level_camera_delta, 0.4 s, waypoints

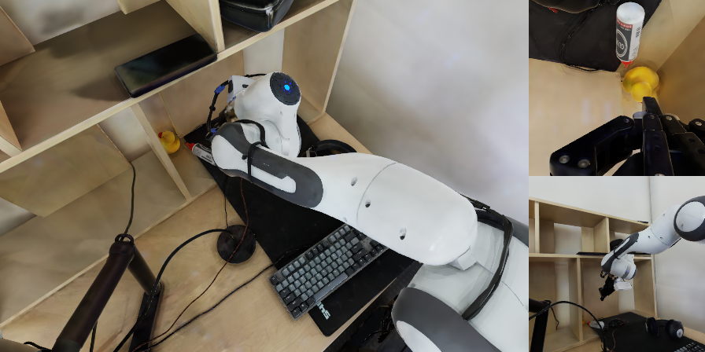R -138 670 482, -52 80 28, -57 -8 -82, 0. Camera 885, 1 89 46, 100 -1 0

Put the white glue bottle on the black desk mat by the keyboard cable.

R500529499505499501543
